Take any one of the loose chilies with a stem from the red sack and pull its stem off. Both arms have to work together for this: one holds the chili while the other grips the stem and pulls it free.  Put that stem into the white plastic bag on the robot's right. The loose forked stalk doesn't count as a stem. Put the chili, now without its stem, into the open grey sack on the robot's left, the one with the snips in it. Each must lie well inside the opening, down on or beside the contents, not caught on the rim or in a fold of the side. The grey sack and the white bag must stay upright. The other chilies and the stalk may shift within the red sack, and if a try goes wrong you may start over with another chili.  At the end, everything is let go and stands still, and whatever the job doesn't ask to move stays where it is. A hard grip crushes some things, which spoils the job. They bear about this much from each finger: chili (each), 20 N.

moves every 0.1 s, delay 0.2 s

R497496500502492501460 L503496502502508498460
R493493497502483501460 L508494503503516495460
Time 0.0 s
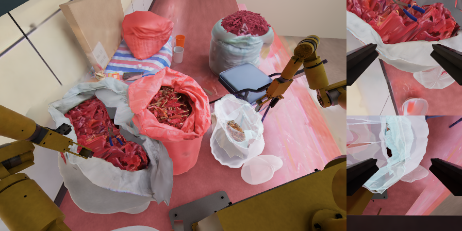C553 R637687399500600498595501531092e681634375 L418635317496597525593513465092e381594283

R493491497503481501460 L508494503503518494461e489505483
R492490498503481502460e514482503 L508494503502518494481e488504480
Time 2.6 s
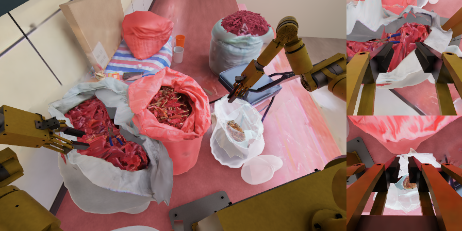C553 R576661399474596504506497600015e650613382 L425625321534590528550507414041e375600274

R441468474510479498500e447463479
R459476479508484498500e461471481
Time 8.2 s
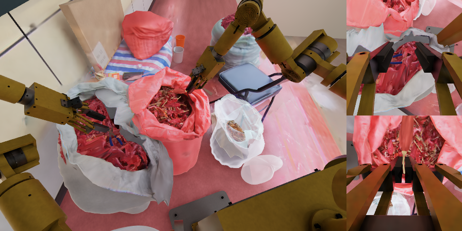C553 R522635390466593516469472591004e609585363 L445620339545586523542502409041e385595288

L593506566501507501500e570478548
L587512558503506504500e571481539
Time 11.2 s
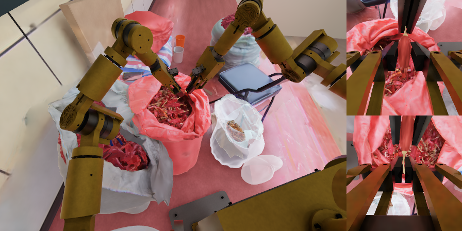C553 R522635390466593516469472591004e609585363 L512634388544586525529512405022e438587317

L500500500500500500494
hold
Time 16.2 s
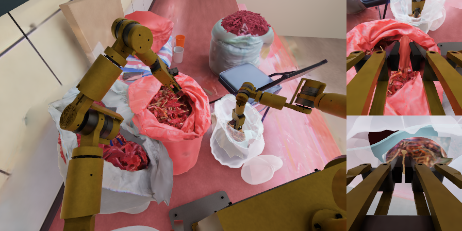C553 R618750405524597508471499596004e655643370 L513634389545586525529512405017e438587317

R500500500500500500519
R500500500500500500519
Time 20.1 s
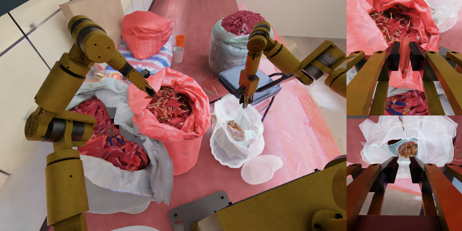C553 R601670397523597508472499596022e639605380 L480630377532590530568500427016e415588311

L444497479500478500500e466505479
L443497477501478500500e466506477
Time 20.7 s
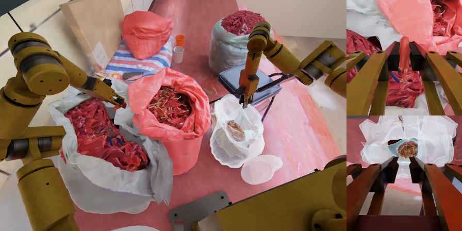C553 R601670397523597508472499596022e639605380 L446628363513590541596500470016e395590298

L457500479503481500500e480505478
L463500481503484500500e483504481
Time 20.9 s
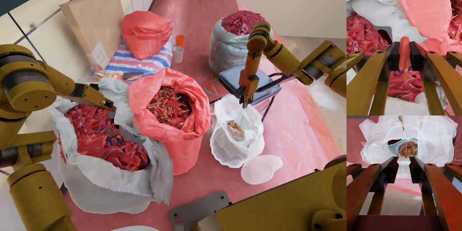C553 R601670397523597508472499596022e639605380 L435628358506589544599500486016e390591294

L468500483503486501500e486504483
L474500486503489501500e489504486
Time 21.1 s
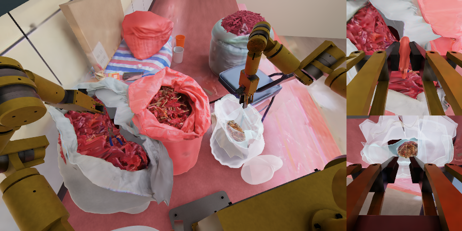C553 R601670397523597508472499596022e639605380 L427628354500588547600500500016e386592289

L482500490502492500500e492503489
L489500494501495500500e495502493
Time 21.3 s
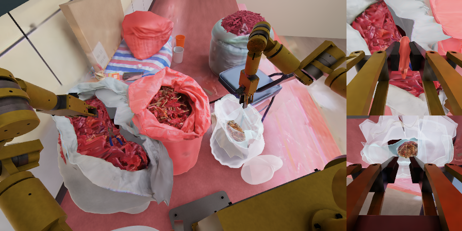C553 R601670397523597508472499596022e639605380 L420628351495587548600500510016e383593286

L496500497e498501497
hold
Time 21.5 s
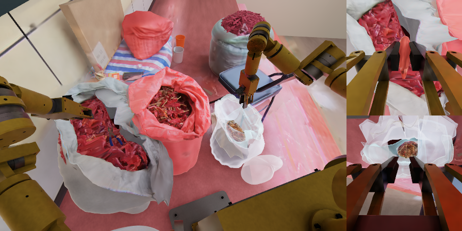C553 R601670397523597508472499596022e639605380 L417628349493587549599500515016e382593284

hold
hold
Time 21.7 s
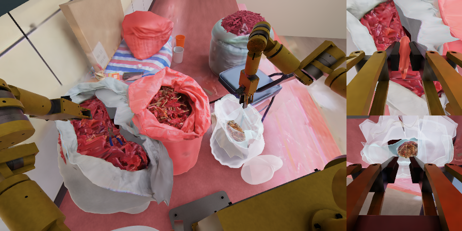C553 R601670397523597508472499596022e639605380 L417628349492587549599500516016e382593284

hold
L499504505500499499500e499503499
L497517517500495497500e499511499
L491535529499490495500e499520499
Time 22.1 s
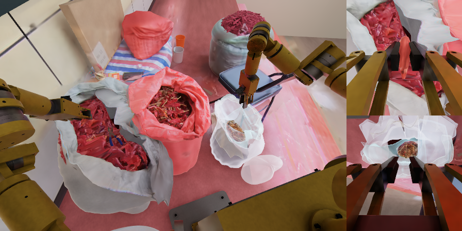C553 R601670397523597508472499596022e639605380 L416628349492586550599500516016e382594284

L482554536498486496500e500527499
L472567538498485498500e500530497
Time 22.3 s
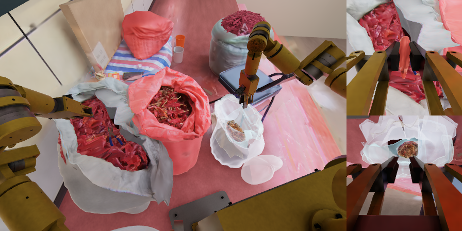C553 R601670397523597508472499596022e639605380 L416632354492586550598497521016e382596284

L466573533497487501500e500531495
L463571524498489504500e500528495
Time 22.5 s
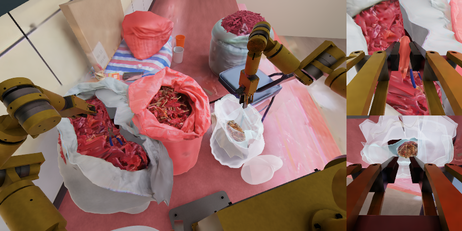C553 R601670397523597508472499596022e639605380 L411643364489586549595494531016e381602283

L468559515499492505500e500522494
L479540505498496504500e500514496
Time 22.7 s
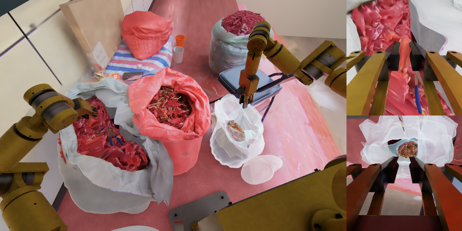C553 R601670397523597508472499596022e639605380 L404656371484586548592495540016e381608282

L492517499e501505499
L499504499
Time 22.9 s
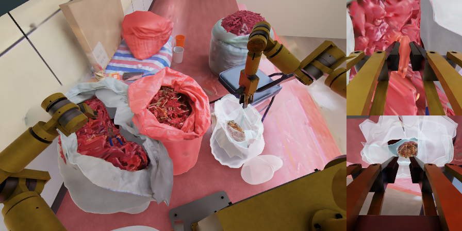C553 R601670397523597508472499596022e639605380 L398667374478586546590499544016e381612281

hold
hold
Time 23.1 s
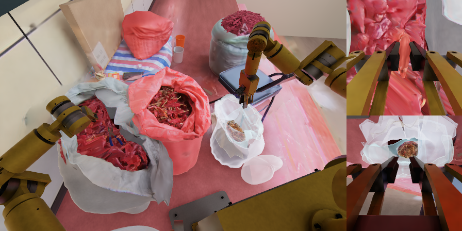C553 R601670397523597508472499596022e639605380 L397671374477586545589500545016e381613281

hold
L497512507e501504501
L491535519e503512501
L489541518e504513501
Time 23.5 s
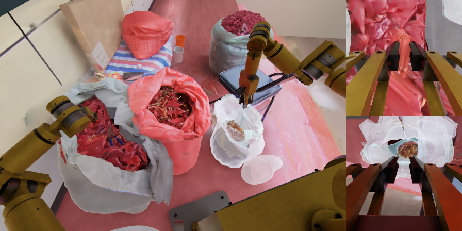C553 R601670397523597508472499596022e639605380 L397671375477586546589500545016e381613281

L493525506e502508500
L498507500
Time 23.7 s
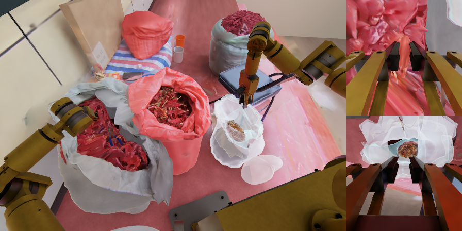C553 R601670397523597508472499596022e639605380 L395678379477586546589499545017e382615281

hold
hold
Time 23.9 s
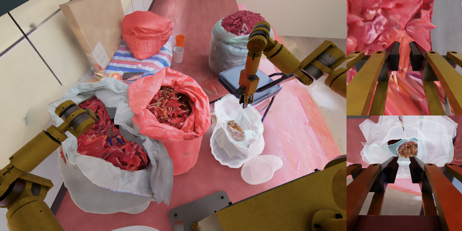C553 R601670397523597508472499596022e639605380 L393682380477586545589500545017e382617281

hold
L501500500500500500520
L500500500500500500520
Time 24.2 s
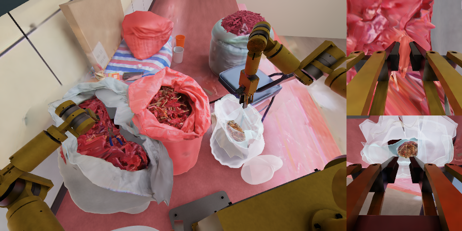C553 R601670397523597508472499596022e639605380 L394682380477586545589500545017e382617281

L500500500500500500514
hold
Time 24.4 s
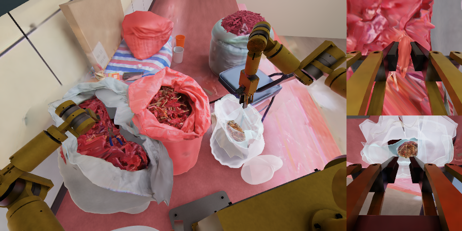C553 R601670397523597508472499596022e639605380 L394682380477586545589500545027e382617281

hold
hold
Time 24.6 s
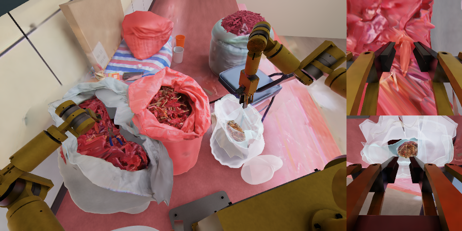C553 R601670397523597508472499596022e639605380 L394682380477586545589500545035e382617281

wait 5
L503494499e500498502
L511478496500499498500e501491506
L521458492500499497500e502483510
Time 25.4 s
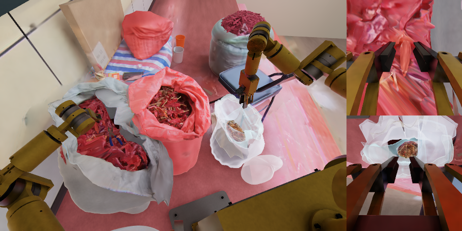C553 R601670397523597508472499596022e639605380 L394682380477586545589500545035e382617281

L525442488501499497500e504476513
L526434483e504472513
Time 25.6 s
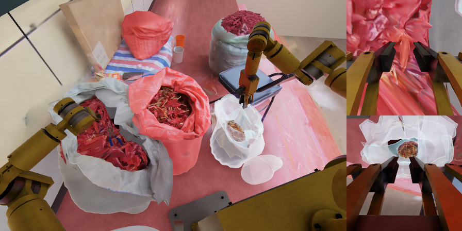C553 R601670397523597508472499596022e639605380 L396677377478587543588500547035e383614282

L522432478502502501500e504469512
L515439478502502502500e504471509
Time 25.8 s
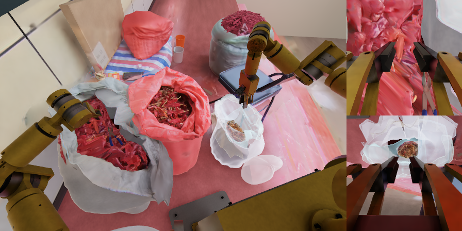C553 R601670397523597508472499596022e639605380 L401665373479588543588498548035e384609285

L509451481502501503500e504476507
L504469488502501502500e502484504
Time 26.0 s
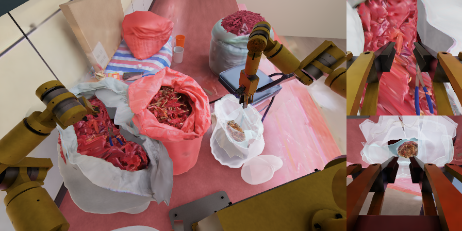C553 R601670397523597508472499596022e639605380 L405652367478588543588499547035e384604287

L503487497e501494501
L501496500
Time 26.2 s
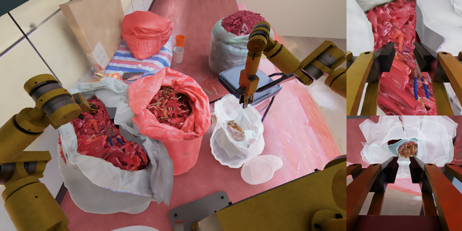C553 R601670397523597508472499596022e639605380 L407643364477587544589500546035e385599288

hold
hold
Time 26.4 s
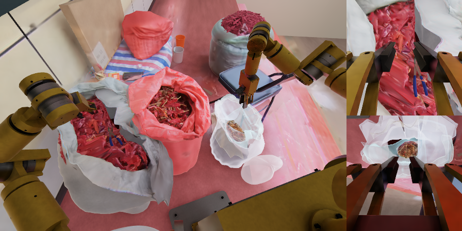C553 R601670397523597508472499596022e639605380 L407641363477586545589500546035e385598288

hold
hold
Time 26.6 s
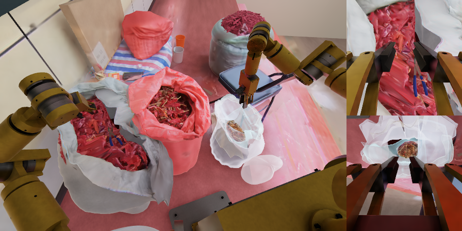C553 R601670397523597508472499596022e639605380 L407641363477586545589500546035e385598288

hold
hold
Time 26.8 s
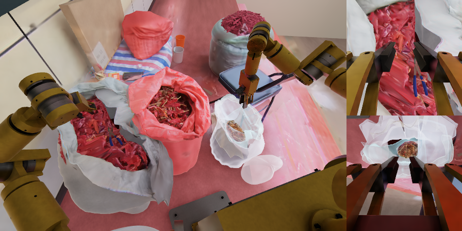C553 R601670397523597508472499596022e639605380 L407641363477586545589500546035e385598288

hold
hold
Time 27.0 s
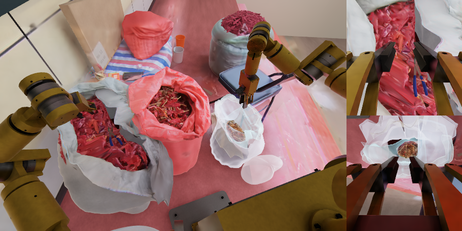C553 R601670397523597508472499596022e639605380 L407641363477586545589500546035e385598288

hold
hold
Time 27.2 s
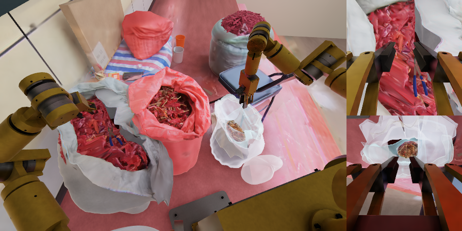C553 R601670397523597508472499596022e639605380 L407641363477586545589500546035e385598288

hold
hold
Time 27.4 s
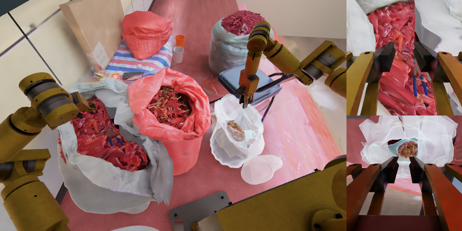C553 R601670397523597508472499596022e639605380 L407641363477586545589500546035e385598288

hold
hold
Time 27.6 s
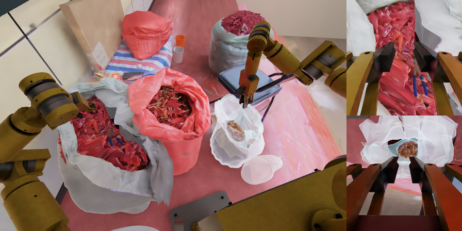C553 R601670397523597508472499596022e639605380 L407641363477586545589500546035e385598288

done
